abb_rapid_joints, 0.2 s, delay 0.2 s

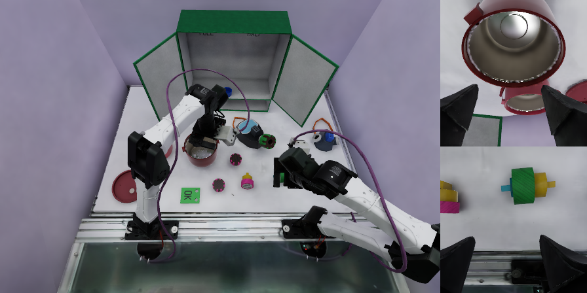R joints 46 50 49 -63 22 42, 153 -206 141, 53 2 -85, -1 -100 -3, 80. L joints -35 115 113 -86 1 75, 330 115 155, 0 -2 -100, -94 35 -1, 80. Camera -107 37 850, 49 0 -87, -1 -100 0
T_ROB_R: MoveAbsJ [45.7,50.2,48.8,-63.2,21.9,42.1], vmax, fine, tool0;
T_ROB_R: g_MoveTo 80.1;
T_ROB_L: MoveAbsJ [-35.1,115.4,113.1,-86.2,0.6,75.3], vmax, fine, tool0;
T_ROB_L: g_MoveTo 80.5;

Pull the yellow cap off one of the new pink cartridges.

T_ROB_R: MoveAbsJ [73.0,57.2,45.8,-67.6,42.2,75.1], vmax, fine, tool0;
T_ROB_R: g_MoveTo 80.6;
T_ROB_L: g_MoveTo 81.2;
